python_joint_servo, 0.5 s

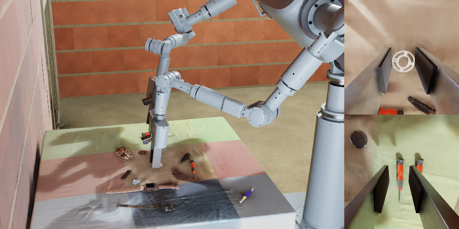R joints 14 77 22 -78 48 87 47, 545 -124 78, 21 4 -98, 17 -99 -1, 31. L joints -165 -106 130 -69 -4 96 -44, 570 112 23, 10 0 -99, 2 -100 0, 34. Camera 820 1725 865, -18 -91 -37, -98 19 0
right.servo_j([0.245, 1.344, 0.376, -1.360, 0.836, 1.512, 0.827])
right.gripper.move(0.031)
left.servo_j([-2.880, -1.851, 2.270, -1.196, -0.063, 1.682, -0.762])
left.gripper.move(0.034)

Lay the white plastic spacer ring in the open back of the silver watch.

right.servo_j([0.241, 1.343, 0.374, -1.357, 0.833, 1.510, 0.830])
right.gripper.move(0.029)
left.servo_j([-2.878, -1.934, 2.158, -1.274, 0.052, 1.801, -0.679])
left.gripper.move(0.029)
